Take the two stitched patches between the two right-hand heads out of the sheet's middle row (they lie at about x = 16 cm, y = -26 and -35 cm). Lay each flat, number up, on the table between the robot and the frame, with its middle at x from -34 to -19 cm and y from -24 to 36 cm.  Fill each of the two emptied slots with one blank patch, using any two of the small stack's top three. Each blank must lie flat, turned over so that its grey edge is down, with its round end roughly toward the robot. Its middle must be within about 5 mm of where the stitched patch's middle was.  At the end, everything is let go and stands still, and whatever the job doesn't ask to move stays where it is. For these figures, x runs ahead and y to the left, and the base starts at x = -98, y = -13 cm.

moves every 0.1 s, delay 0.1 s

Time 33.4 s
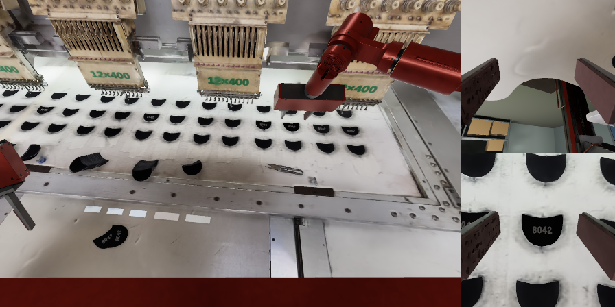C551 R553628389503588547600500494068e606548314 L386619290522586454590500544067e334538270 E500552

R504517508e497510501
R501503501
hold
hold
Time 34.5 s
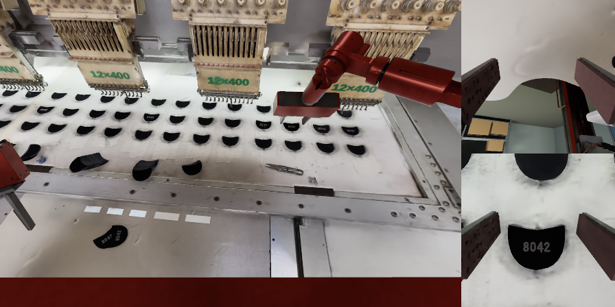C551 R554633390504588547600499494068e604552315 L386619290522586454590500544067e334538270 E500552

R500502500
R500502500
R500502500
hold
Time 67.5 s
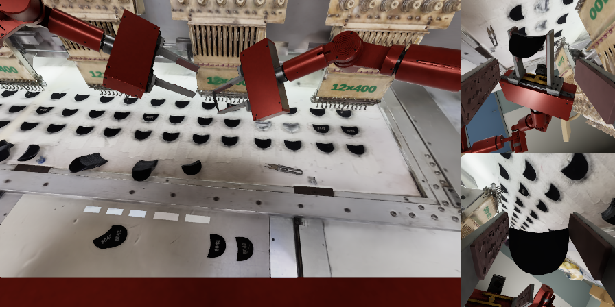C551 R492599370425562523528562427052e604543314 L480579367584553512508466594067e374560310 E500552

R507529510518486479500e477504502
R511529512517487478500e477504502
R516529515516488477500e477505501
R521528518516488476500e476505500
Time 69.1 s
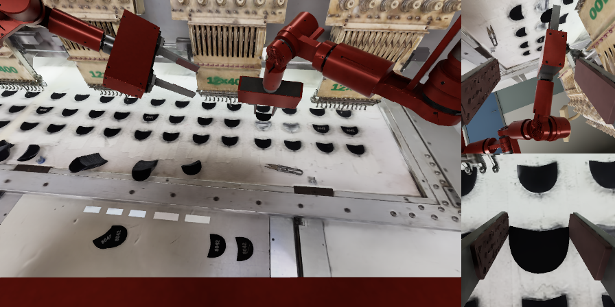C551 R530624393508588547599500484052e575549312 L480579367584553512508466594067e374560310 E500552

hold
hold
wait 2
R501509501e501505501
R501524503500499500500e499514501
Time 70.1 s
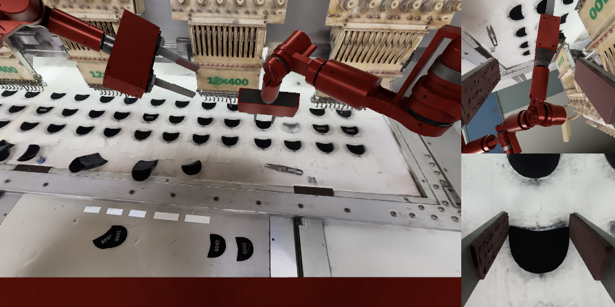C551 R530633393508588547599500484052e573554312 L480579367584553512508466594067e374560310 E500552

hold
hold
R500499500500499500515
R500499500500499500515
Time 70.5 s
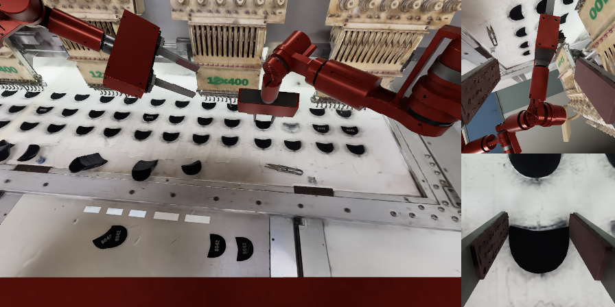C551 R529633392507588547599500485061e573554312 L480579367584553512508466594067e374560310 E500552

R500500500500500500505
hold
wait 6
R499484496e504490501
R498453487e513472501
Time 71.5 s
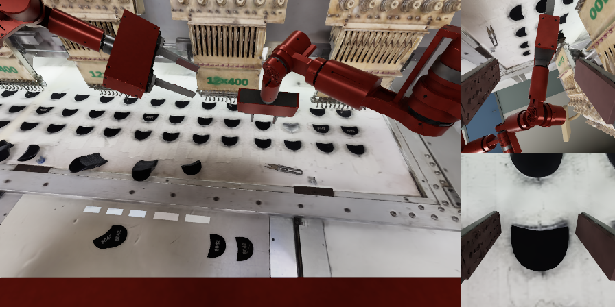C551 R529631392508588547599499486067e574552312 L480579367584553512508466594067e374560310 E500552

R499448484e514469501
R501473492e508484500
R501495499
hold
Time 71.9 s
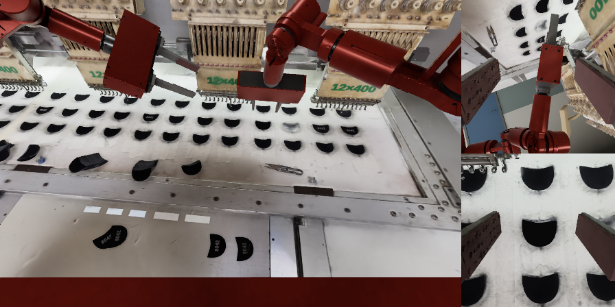C551 R528617388507588548599500486067e577545313 L480579367584553512508466594067e375559311 E500552

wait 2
L506509492501503505500e506496503
L521532471505511518500e521487508
L529559448511520533500e539477513
L521577438518526545500e554469513
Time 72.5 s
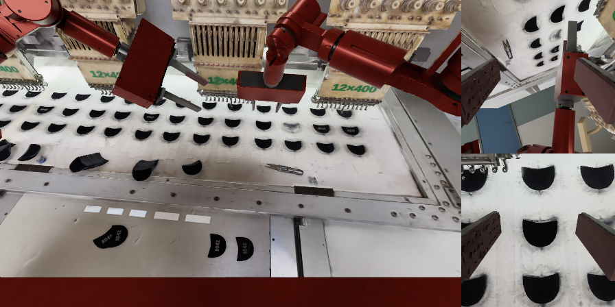C551 R528617388507588548599500486067e578545312 L487593355568573505533464587067e384554313 E500552

L499578447525528552500e564464509
L480564464531529553500e570463502
L468542486534528549500e567465494
L467519502533524541500e560471489
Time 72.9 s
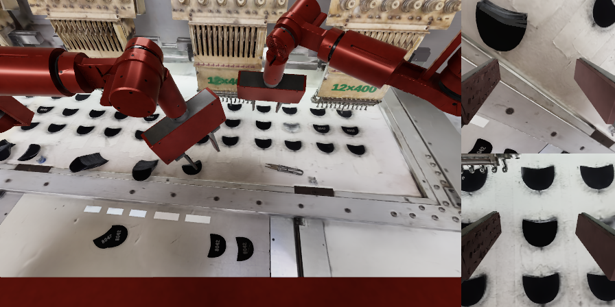C551 R529617388507588548599500486067e578545312 L481621338504596528586483547067e409541314 E500552

L477503506526519530500e546480488
L488497506516512518500e529489491
L497498502506505506500e511496496
hold
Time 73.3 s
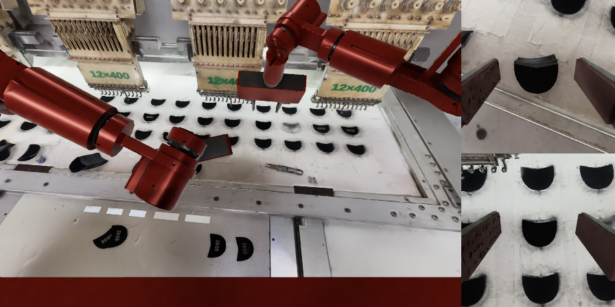C551 R529617388507588548599500486067e578545312 L474622340484583554596500527067e424534311 E500552

hold
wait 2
L500510501e502506501
L499529503e505519504
L499532502e506521504
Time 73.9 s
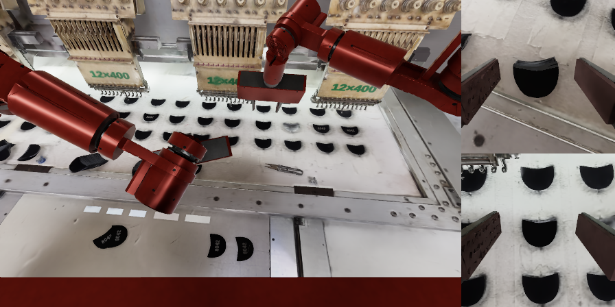C551 R529617388507588548599500486067e578545312 L473627342484582555596500528067e425536311 E500552

L500516500e504511502
L500504499
hold
hold
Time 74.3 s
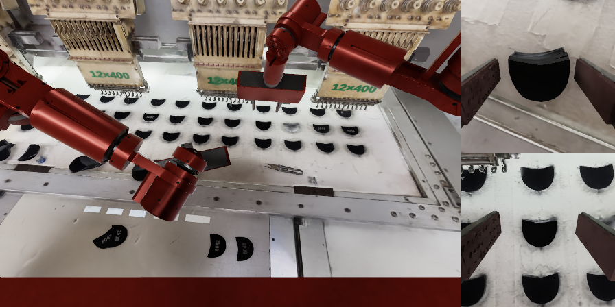C551 R529617388507588548599500486067e578545312 L473632342484582554596500528067e426540312 E500552

hold
L501500499e502500499
L503499498e503500499
L503499498e503501499
Le502500500
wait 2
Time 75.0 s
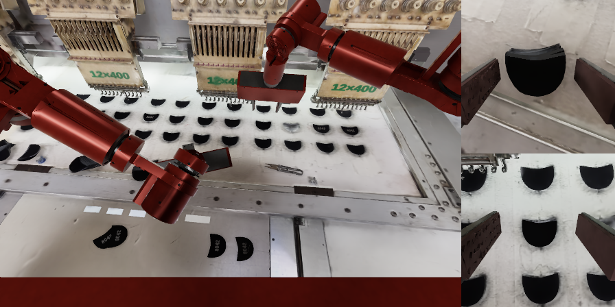C551 R529617388507588548599500486067e578545312 L474631341484582554596500527067e426540312 E500552

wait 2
L500500500500500500495
L500500500500500500495
L500500500500500500495
L500500500500500500495
L500500501500500500495
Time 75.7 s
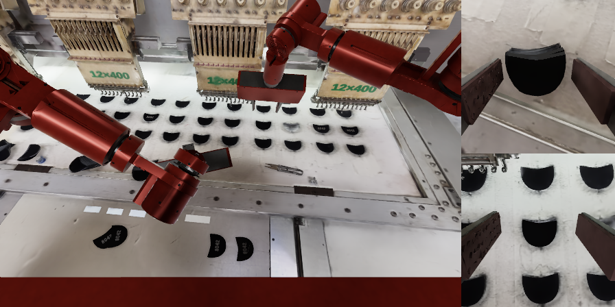C551 R529617388507588548599500486067e578545312 L474631341484582554596500527060e426540312 E500552

L500500500500500500495
L500500500500500500495
L500500500500500500495
L500500500500500500495
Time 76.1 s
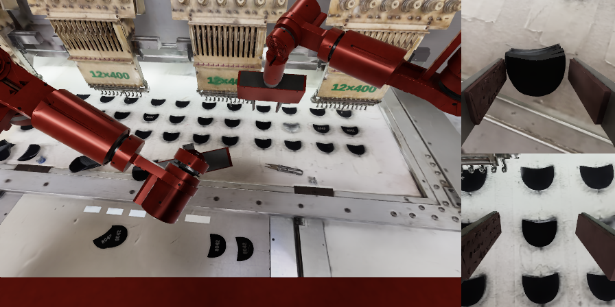C551 R529617388507588548599500486067e578545312 L474631341484582554596500527054e426540312 E500552

L500500500500500500495
L500500500500500500495
L500500500500500500495
L500500500500500500495
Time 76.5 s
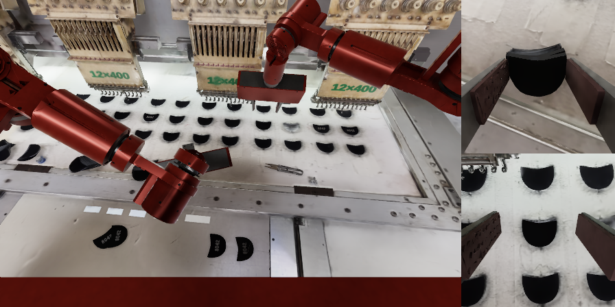C551 R529617388507588548599500486067e578545312 L474631341484582554596500527050e426540312 E500552

L500499500500500500495
L500494499500500500507
L501488498
L501486497
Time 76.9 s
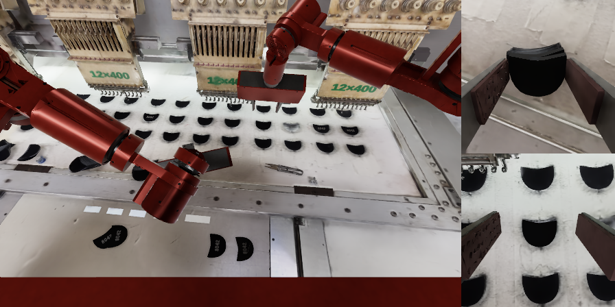C551 R529617388507588548599500486067e578545312 L474629340484583554596500528050e426539312 E500552

L500486498
L500486498e496501501
L501486498e496503502
L501492498
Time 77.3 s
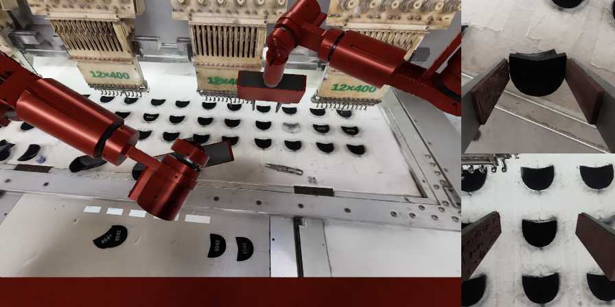C551 R529617388507588548599500486067e578545312 L475623339485582554596500527050e426538312 E500552

L500498499
hold
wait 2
L503501498497498497500e495501502
L513505494487492487500e483507506
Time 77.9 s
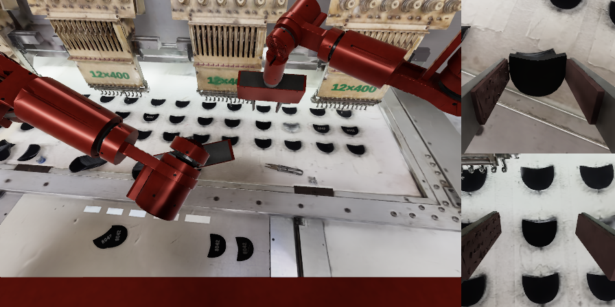C551 R529617388507588548599500486067e578545312 L475623339485584553596499528050e422539313 E500552

L527504490476485474500e466515510
L540491494469479462500e453523511
L547469508466475453500e444529508
L542443531468472448500e441532503
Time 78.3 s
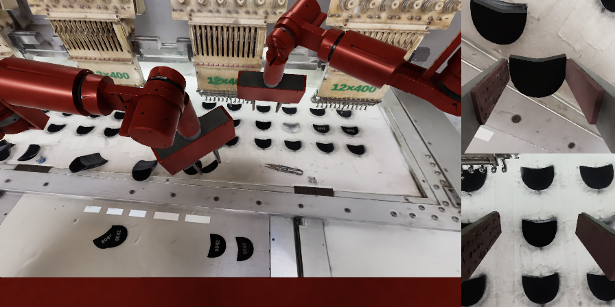C551 R529617388507588548599500486067e578545312 L492618337527596513574471561050e406547315 E500552

L524425553474471448500e443533497
L501420567480472452500e449530492
L482434564486477462500e460524491
L480458544493485477500e475514493
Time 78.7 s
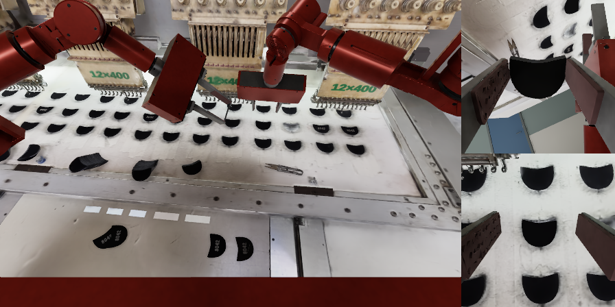C551 R529617388507588548599500486067e578545313 L495587363580559510516463592050e386558314 E500552

L490485517498494492500e491505497
L499498502
hold
hold
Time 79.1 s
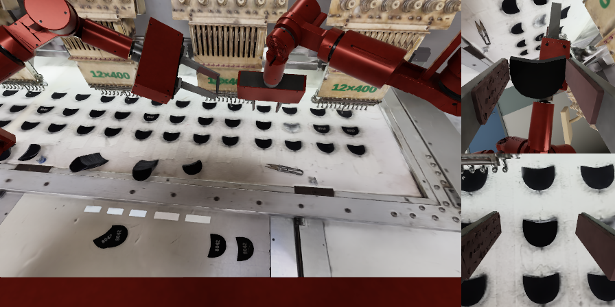C551 R529617388507588548599500486067e578545313 L492583367584553513508464593050e381561313 E500552

hold
R497501499499501503500e502500501
R490504496498503509500e509502502
R481507492496506517500e517504504
R473506487493509525500e525506505
R468502483490512532500e533508505
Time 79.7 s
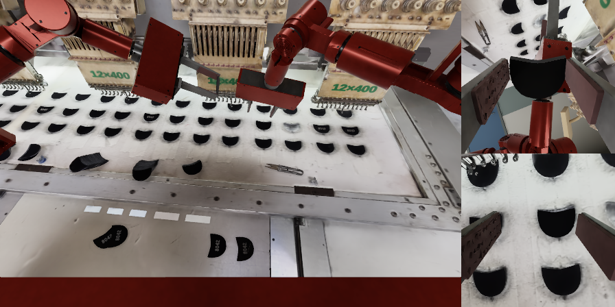C551 R521620385489590542594522476067e585547314 L492583367584553513508464593050e381561313 E500552

R465494480487515536500e537510504
R467484478483518538500e539511502
R470474477480520539500e541511500
R477464480478521538500e542511497
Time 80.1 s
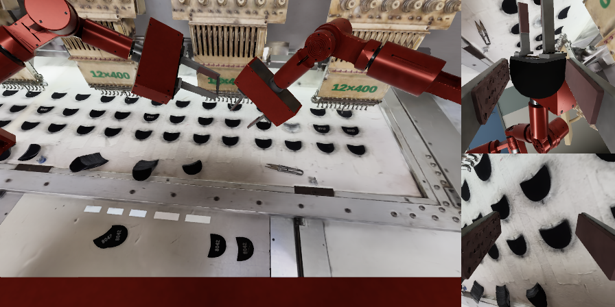C551 R505613375448580530558559444067e601551315 L492583367584553513508464593050e381561313 E500552

R485458483476520536500e540511495
R493456488476519533500e537510493
R499458492478517529500e533508492
R503463495481514523500e527506492
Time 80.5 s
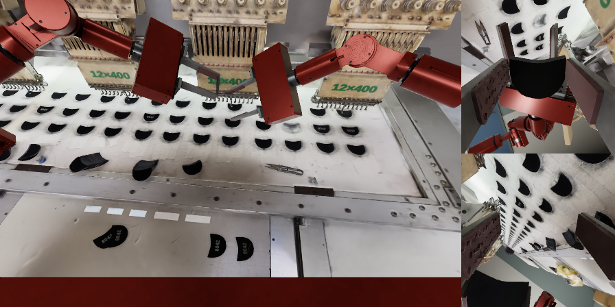C551 R500595369420555525508550414067e616555313 L492583367584553513508464593050e381561313 E500552

R505472497485510517500e520505494
R504484499491505510500e511503496
R502494500497502504500e504501499
hold
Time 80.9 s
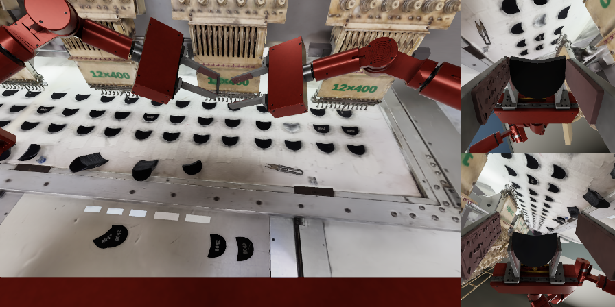C551 R502587368414545525492537407067e623557311 L492583367584553513508464593050e381561313 E500552

hold
hold
hold
R492500502e491499503
R476501504499500500500e476500508
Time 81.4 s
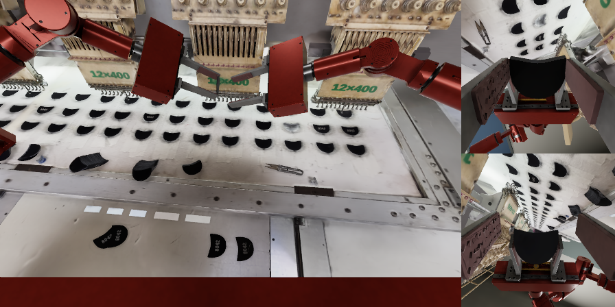C551 R501587369414544526491537407067e622557311 L493583367584553513508464593050e381561313 E500552

R473501503e473501508
R486500501e486501504
R496499500
hold
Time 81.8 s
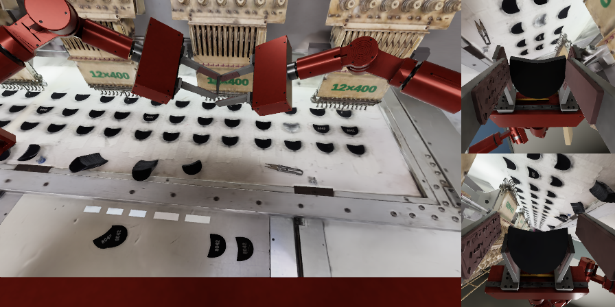C551 R493587369414544525491536407067e616557313 L492583367584553513508464593050e381561313 E500552

hold
hold
R500500500499500500481
R500500500499500500481
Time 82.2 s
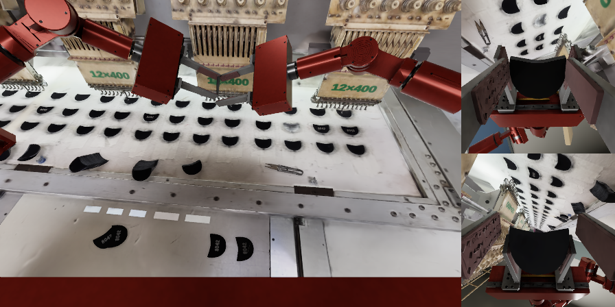C551 R494587370414545525491536407055e616557313 L492583367584553513508464593050e381561313 E500552

R500500500500500500493
hold
hold
hold
R500500500500500500506
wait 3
L500499500500500500517
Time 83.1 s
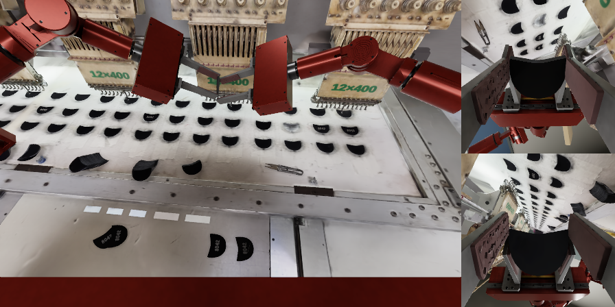C551 R494587369414545525491536407052e616557313 L492583368584553513508464593050e381561313 E500552

L499499500500500500517
L500500500500500500506
hold
hold
